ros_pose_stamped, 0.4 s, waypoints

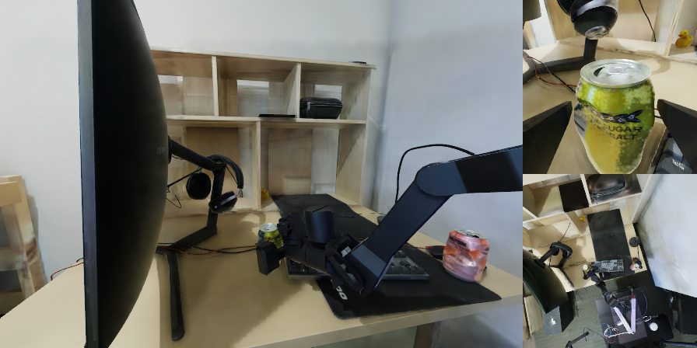R 503 294 76, 83 49 -25, 51 -86 0, 86. Camera 77 381 343, 98 -14 -16, -14 -99 0
pose: {position: {x: 0.5032, y: 0.2941, z: 0.0761}, orientation: {x: -0.761, y: -0.210, z: -0.592, w: 0.161}}
gripper: {position: 0.0860}

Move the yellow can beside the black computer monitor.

pose: {position: {x: 0.5032, y: 0.2941, z: 0.0752}, orientation: {x: -0.761, y: -0.210, z: -0.592, w: 0.162}}
gripper: {position: 0.0714}
